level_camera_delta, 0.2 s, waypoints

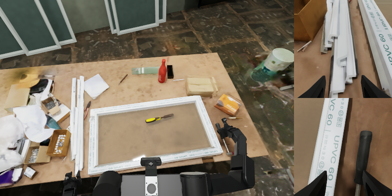R 578 1235 541, -14 85 50, 95 -2 31, 49. L -516 1280 241, -16 43 89, 98 0 18, 49. Camera 1361, 0 82 57, 100 0 0

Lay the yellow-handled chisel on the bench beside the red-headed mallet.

R432499525502479499501 L500500500500500500501
